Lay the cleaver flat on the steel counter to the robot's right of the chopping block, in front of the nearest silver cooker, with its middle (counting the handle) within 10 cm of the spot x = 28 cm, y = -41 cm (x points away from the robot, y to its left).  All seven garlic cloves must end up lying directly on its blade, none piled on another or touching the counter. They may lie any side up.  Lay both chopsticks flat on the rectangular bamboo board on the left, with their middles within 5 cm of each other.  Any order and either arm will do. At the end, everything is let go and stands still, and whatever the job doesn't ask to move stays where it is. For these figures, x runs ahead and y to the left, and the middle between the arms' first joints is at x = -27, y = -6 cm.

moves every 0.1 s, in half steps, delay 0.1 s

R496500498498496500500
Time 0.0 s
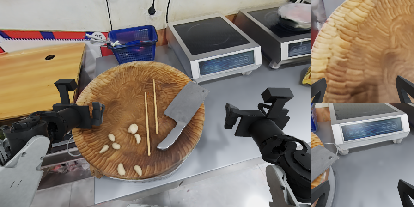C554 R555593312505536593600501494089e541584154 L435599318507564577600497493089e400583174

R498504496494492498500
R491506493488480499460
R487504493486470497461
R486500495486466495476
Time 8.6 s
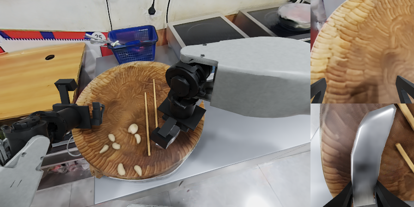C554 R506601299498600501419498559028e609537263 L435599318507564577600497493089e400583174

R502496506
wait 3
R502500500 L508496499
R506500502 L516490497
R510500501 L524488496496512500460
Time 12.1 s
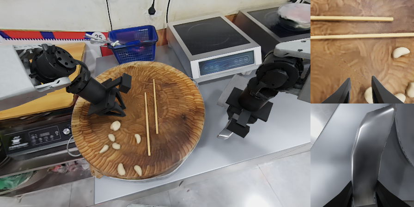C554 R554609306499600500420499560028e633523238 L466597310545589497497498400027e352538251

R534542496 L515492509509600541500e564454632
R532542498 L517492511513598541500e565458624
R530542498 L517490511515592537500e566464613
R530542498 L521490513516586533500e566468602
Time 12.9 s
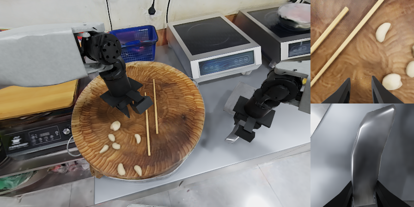C554 R564621309499600501420499560028e633526235 L472597310510598485428497430027e367531275

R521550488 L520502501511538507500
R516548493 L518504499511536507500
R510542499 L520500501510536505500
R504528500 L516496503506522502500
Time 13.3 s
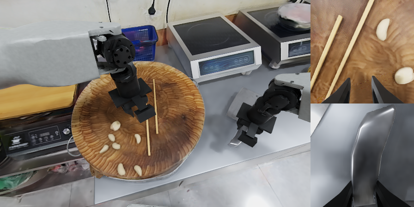C554 R570630308500600500421500561028e633528233 L475598310502600491411498454027e372530281

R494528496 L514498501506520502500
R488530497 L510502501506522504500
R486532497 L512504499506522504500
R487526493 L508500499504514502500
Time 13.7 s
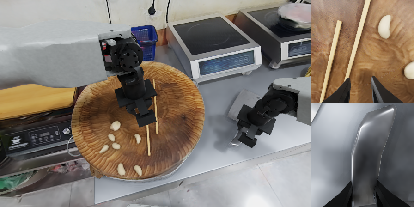C554 R571634308500600500421500561028e632529233 L477599310499600495406497466027e375530283

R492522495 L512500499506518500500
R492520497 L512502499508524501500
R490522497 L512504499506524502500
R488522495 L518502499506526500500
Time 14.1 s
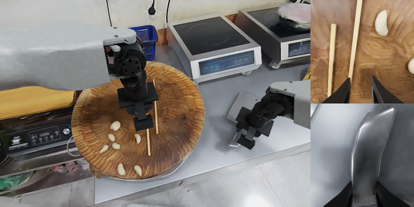C554 R572637308500600500421500561028e632530234 L478600310497600499403497478027e376529284

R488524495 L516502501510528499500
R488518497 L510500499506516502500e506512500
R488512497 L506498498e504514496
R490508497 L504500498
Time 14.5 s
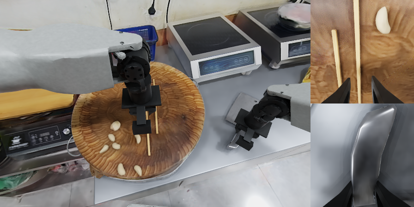C554 R572639308500600500421500561028e631531234 L481599310497600504400498492027e377529285

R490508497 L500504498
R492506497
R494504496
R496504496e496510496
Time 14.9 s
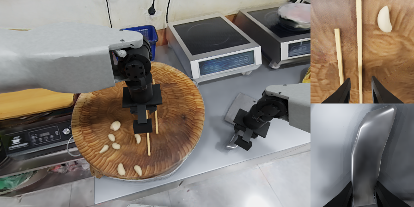C554 R571640308500600500421500561028e631532235 L481599310497600504400498492027e378530285

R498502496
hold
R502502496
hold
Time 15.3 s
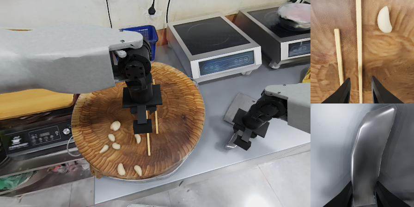C554 R570640308500600500421500561028e630533234 L481599310497600504400498492027e378531285

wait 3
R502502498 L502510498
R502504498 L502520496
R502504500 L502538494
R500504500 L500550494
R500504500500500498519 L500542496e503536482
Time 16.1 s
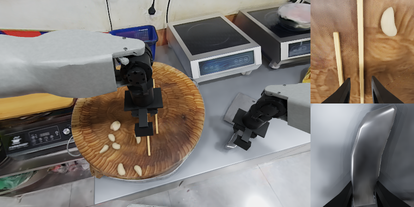C554 R570640308500600500421500561028e630533234 L482604310498600504400498492027e378532284

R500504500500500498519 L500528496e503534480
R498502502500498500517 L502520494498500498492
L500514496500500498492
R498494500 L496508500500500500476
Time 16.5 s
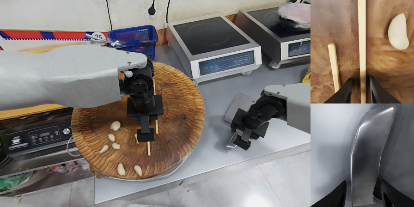C554 R570640308500600500420500561045e630533234 L482609309498600504400499493019e379538282

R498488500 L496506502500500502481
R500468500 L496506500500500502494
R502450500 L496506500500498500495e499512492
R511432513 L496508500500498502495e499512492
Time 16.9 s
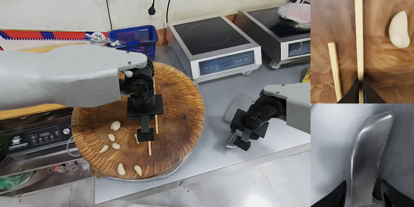C554 R567636307500600499419500559045e631532234 L482609309498600504400499493005e379538282

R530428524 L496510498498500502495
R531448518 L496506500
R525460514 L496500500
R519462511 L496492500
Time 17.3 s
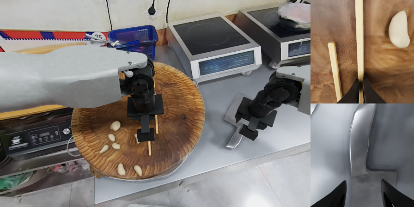C554 R571625312500600501420499560045e633528234 L482609309498600504400498493005e379539281

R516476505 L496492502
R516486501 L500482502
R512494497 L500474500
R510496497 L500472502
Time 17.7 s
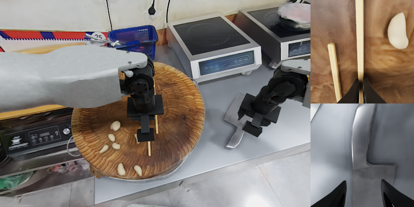C554 R571623312500600500420500560045e633526234 L482609309497600503400498493005e379539281

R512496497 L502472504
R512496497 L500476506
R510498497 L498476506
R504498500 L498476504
